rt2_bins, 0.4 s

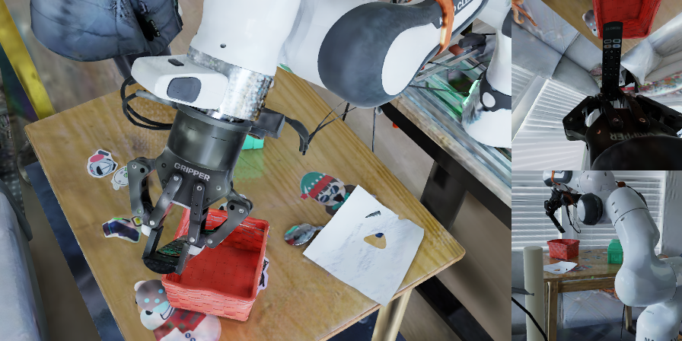R 875 180 232, 57 30 -76, -59 79 -14, 33. Camera 968 502 783, -33 -53 -78, -85 53 1

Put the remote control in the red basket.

0 120 120 112 144 113 130 255
